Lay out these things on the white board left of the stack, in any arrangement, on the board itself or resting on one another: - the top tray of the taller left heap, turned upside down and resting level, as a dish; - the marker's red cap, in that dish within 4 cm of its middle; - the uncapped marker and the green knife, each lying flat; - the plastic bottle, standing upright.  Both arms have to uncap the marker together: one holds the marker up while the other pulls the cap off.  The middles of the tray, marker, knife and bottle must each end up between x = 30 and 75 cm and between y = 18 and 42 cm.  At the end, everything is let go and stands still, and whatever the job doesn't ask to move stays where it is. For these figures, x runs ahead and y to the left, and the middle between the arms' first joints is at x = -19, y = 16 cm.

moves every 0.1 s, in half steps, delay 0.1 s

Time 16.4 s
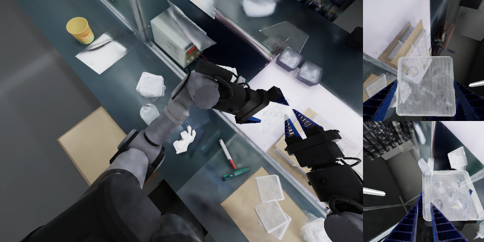C574 R579611292489525596459587472024e581617162 L577625295591541493541413528101e468622262

R501502501499500501475
R501500501500500500487
hold
hold
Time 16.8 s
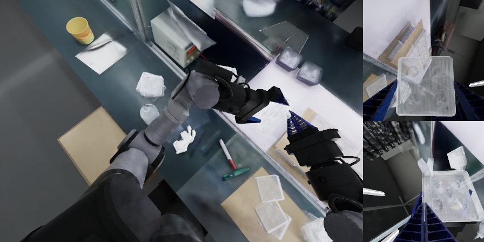C574 R579611292489526596458587472004e582617163 L577625295591541494541413528101e468622262

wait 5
L500500500500500500514
hold
hold
hold
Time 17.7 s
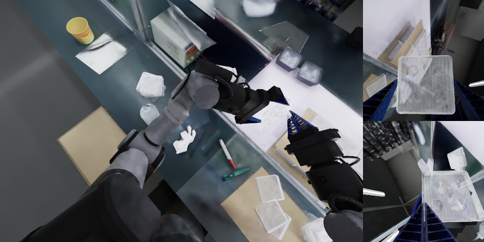C574 R580611292489526596459587472004e582617163 L577625295591541494541413528102e468622262

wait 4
L478496518
L455490534
L441494548508500506500
L440500544514502509500
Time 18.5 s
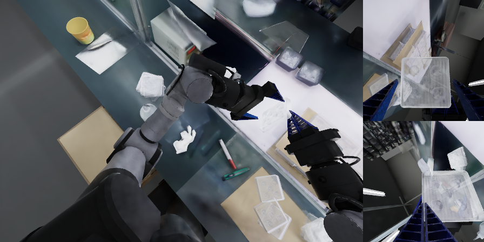C574 R579611292489526596459587472004e582616163 L571624298591542493542413526103e464620264

R499516501497494486496 L438504540521504510500
R499532501495488472496e533478496 L436508537527504513500
R499542501492488466496e534476498 L437508535529504513500
R499542501492488466496 L438508534529506513500
